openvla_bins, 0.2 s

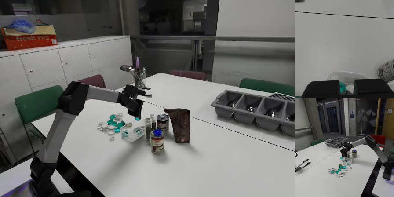R -52 120 1080, 45 35 83, 83 18 -53, 1. Camera 640, -6 -91 -41

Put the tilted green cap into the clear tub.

131 136 134 127 128 128 0
